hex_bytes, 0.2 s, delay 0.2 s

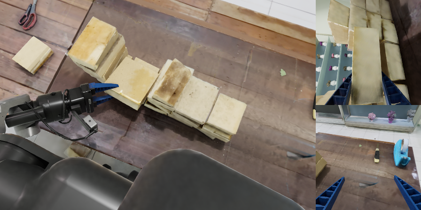R 500 638 -16, 9 57 82, 99 0 -11, 101. L -142 774 248, 92 23 32, -15 95 -27, 48. Camera 885, 0 97 25, 100 0 0

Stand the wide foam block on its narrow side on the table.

8008008008008008000009148686B0809825811AD1
